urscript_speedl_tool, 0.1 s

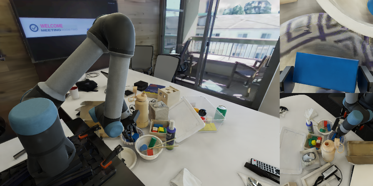R -49 606 631, 31 95 -5, -32 5 -95, 60. Camera 645, -1 44 90, 100 2 0

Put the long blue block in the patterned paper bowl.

speedl(in_tool([0.006, -0.002, -0.003, 0.00, 0.00, 0.00]), a=5)
rq_move(106)
